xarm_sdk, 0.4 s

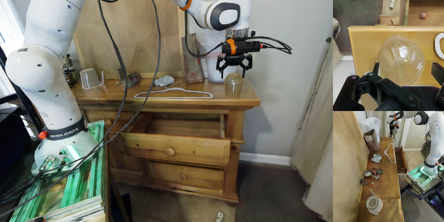R 722 41 91, 5 10 -99, -83 55 1, 88. Camera 208 -583 347, 24 85 -46, 94 -32 -11
arm.set_servo_cartesian([722.2, 40.8, 91.5, 179.2, 6.6, -123.6])
arm.set_gripper_position(850)

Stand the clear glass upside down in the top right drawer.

arm.set_servo_cartesian([730.0, 40.1, 85.3, 179.8, 6.9, -123.2])
